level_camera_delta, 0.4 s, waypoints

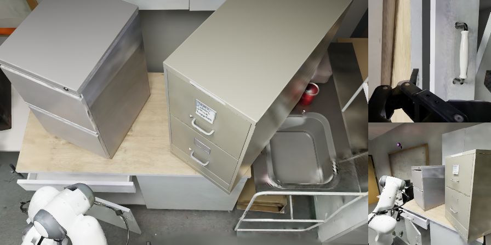R -582 1750 496, 23 47 85, -2 88 -48, 88. Camera 1752, 0 88 47, 100 0 0

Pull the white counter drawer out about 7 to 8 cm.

R499500500500500500500
